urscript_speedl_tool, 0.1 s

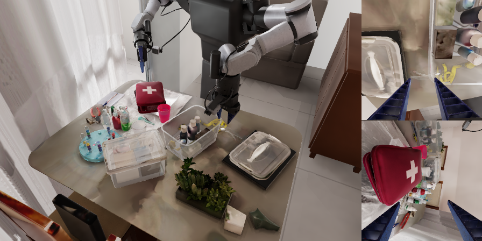R -206 640 1230, 18 38 -91, 7 -92 -37, 89. L 186 665 805, 0 100 1, -72 0 70, 45. Camera 818, 0 64 77, 100 -1 0

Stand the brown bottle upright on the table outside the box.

speedl(in_tool([0.000, 0.000, 0.000, 0.00, 0.00, 0.00]), a=5) # right
rq_move(32) # right
speedl(in_tool([0.093, 0.221, 0.015, 0.00, 0.00, 0.00]), a=5) # left
rq_move(148) # left
